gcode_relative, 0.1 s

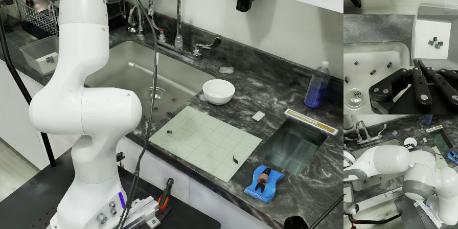R 427 550 133, -23 16 -96, 14 98 13, 6. Camera -439 -544 830, 64 44 -63, 57 -82 1

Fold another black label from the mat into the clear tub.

G91 G1 X-8.6 Y14.9 Z-13.7 A0.1 B0.0 C0.5 S0.2
